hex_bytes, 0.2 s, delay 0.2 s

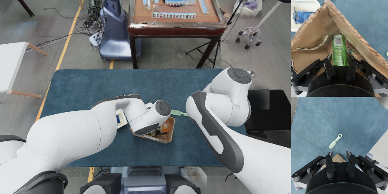R 278 648 212, 0 100 1, 52 0 -85, 47. L 21 809 148, -16 99 -5, 85 16 50, 62. Camera 890, 1 92 40, 100 -1 0

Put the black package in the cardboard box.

8008008008008008006FF8137B6648800800800464
